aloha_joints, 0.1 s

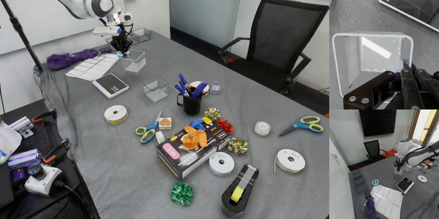R joints 10 31 8 -106 -15 138 -3, 623 187 134, 5 -9 -99, -49 86 -10, 4. Camera 263 -724 614, 40 62 -68, 81 -58 -6
[0.183, 0.536, 0.145, -1.848, -0.260, 2.402, -0.049, 0.04]

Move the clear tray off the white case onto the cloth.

[0.194, 0.706, 0.132, -1.639, -0.270, 2.360, -0.064, 0.00]
